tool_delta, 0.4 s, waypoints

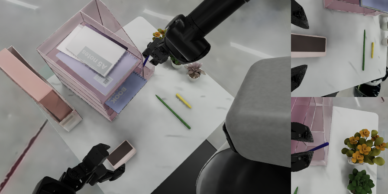R 14 835 525, -26 91 32, 75 40 -53, 20. L -109 883 124, 48 76 44, 68 0 -74, 81. Camera 970, 0 92 38, 100 0 0

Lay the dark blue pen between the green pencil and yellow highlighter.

R498501561500500500501 L500500500500500500503
